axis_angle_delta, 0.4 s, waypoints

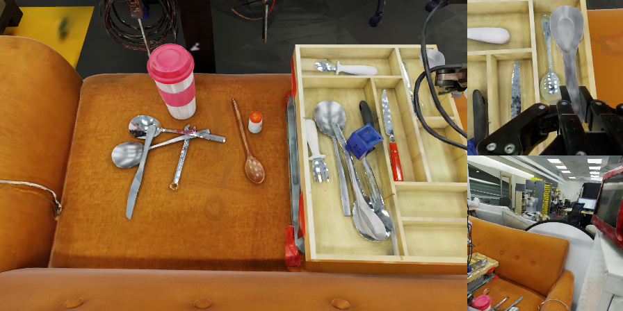R 501 411 223, -47 20 -86, 28 96 7, 15. Camera 776 -18 634, -45 7 -89, 17 99 0

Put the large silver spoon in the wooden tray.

position: -1.1 0.5 0.6; rotation: -0.17 0.90 0.40 2.3; gripper: 0.0
